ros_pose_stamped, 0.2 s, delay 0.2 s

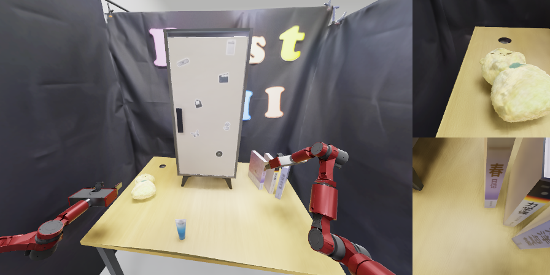R 753 -395 278, 65 16 -74, 24 -97 0, 92. L 652 503 221, 97 0 -26, 0 -100 0, 92. Base. Camera 82 2 755, 91 0 -41, 0 -100 1
right_pose: {position: {x: 0.7526, y: -0.3947, z: 0.2777}, orientation: {x: -0.926, y: -0.114, z: -0.357, w: 0.042}}
right_gripper: {position: 0.0916}
left_pose: {position: {x: 0.6516, y: 0.5035, z: 0.2211}, orientation: {x: -0.793, y: 0.001, z: -0.609, w: 0.002}}
left_gripper: {position: 0.0916}
base: {forward: 0.0000, left: 0.0000, turn_left: 0.000}

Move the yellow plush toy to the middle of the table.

right_pose: {position: {x: 0.7526, y: -0.3947, z: 0.2778}, orientation: {x: -0.926, y: -0.114, z: -0.358, w: 0.042}}
base: {forward: 0.0198, left: 0.0001, turn_left: 0.000}
